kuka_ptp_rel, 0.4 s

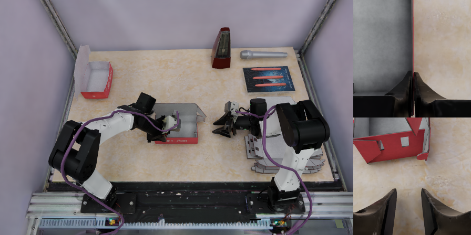R joints 8 109 35 34 -67 -38, 309 -112 30, 16 96 -25, 99 -17 -3, 34. L joints -26 92 50 -29 36 58, 247 102 51, -2 -64 -77, -100 1 2, 2. Camera -165 19 969, 49 3 -87, 0 -100 -4

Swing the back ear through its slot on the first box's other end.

R: PTP_REL {A1 -0.07, A2 0.41, A3 -0.05, A4 0.78, A5 -0.48, A6 0.31}
R: GRIP(34.4)
L: GRIP(0.0)
